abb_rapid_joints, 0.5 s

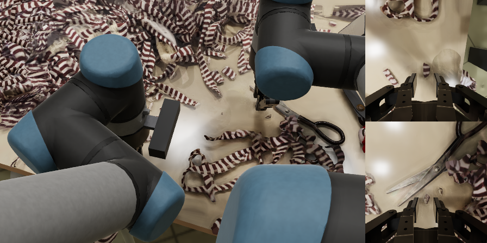R joints -170 -47 78 -121 -90 79, 693 5 34, 0 0 -100, -93 -36 0, 24. L joints -202 -75 124 -139 -90 64, 485 194 36, 0 -1 -100, -100 -6 0, 28. Camera 163 -2 768, 50 16 -85, 31 -95 0
T_ROB_R: MoveAbsJ [-169.9,-47.3,77.7,-120.5,-90.2,79.1], vmax, fine, tool0;
T_ROB_R: g_MoveTo 23.7;
T_ROB_L: MoveAbsJ [-202.1,-75.0,123.9,-139.3,-90.1,63.8], vmax, fine, tool0;
T_ROB_L: g_MoveTo 27.8;

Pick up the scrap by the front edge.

T_ROB_R: MoveAbsJ [-170.1,-46.8,78.1,-121.1,-90.3,78.9], vmax, fine, tool0;
T_ROB_L: MoveAbsJ [-202.2,-74.0,124.5,-140.6,-90.1,64.0], vmax, fine, tool0;
T_ROB_L: g_MoveTo 27.7;
